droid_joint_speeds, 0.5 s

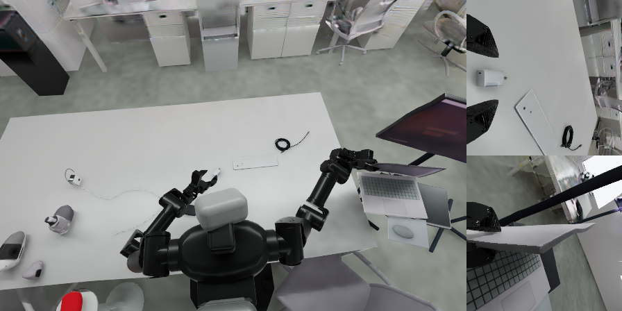R joints -29 -27 -32 -73 -37 10 -73, 361 -822 283, -18 -90 -40, -91 30 -28, 6. L joints -8 36 -33 -114 36 35 7, 493 61 108, 71 -49 -50, -57 -82 0, 62. Camera -107 -37 1415, 48 -3 -88, -9 -100 -2

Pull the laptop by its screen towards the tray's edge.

[-0.03, 0.08, -0.08, -0.05, 0.11, 0.06, 0.04, 1.00, 0.00, 0.00, 0.00, 0.00, 0.00, 0.00, 0.00, 0.33]
